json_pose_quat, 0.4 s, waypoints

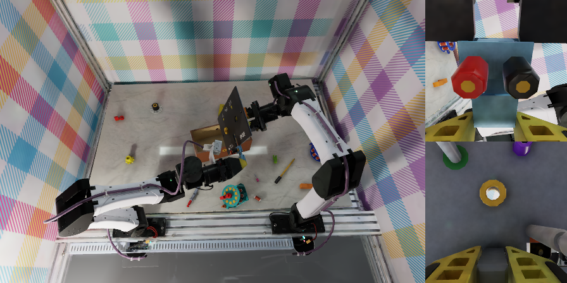R 276 -67 302, -12 91 -39, -92 -25 -29, 18. L 143 -77 265, 31 -95 -9, -24 -16 96, 29. Camera -162 21 959, 49 -1 -87, -2 -100 -1
{"right": {"position": [0.276, -0.067, 0.302], "rotation": [0.427, -0.707, 0.441, 0.352], "gripper": 0.018}, "left": {"position": [0.143, -0.077, 0.265], "rotation": [0.647, 0.737, 0.013, 0.197], "gripper": 0.029}}

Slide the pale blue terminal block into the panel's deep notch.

{"right": {"gripper": 0.000}, "left": {"position": [0.156, -0.073, 0.268], "rotation": [0.646, 0.738, 0.013, 0.193], "gripper": 0.000}}
